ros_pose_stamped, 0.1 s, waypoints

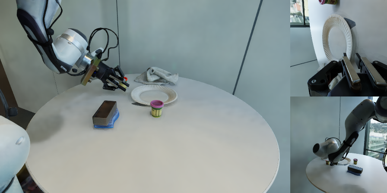R 561 1 48, 29 -77 -57, -21 53 -82, 25. Camera -62 -350 346, 84 33 -44, 38 -92 3
pose: {position: {x: 0.5610, y: 0.0009, z: 0.0481}, orientation: {x: -0.161, y: 0.870, z: -0.458, w: 0.082}}
gripper: {position: 0.0251}

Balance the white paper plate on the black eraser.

pose: {position: {x: 0.5629, y: -0.0079, z: 0.0274}, orientation: {x: -0.160, y: 0.871, z: -0.457, w: 0.082}}
gripper: {position: 0.0259}
